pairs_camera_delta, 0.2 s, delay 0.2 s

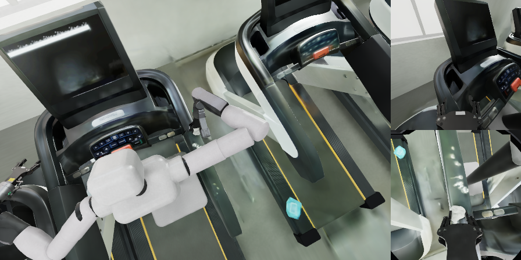R 6 3 1166, -6 57 82, -96 18 -20, 39. L -839 163 1004, 10 -63 77, 99 9 -5, 70. Camera 2041, 0 -26 -97

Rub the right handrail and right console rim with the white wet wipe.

R: position x=+0 y=+0 z=+0 grip=-39
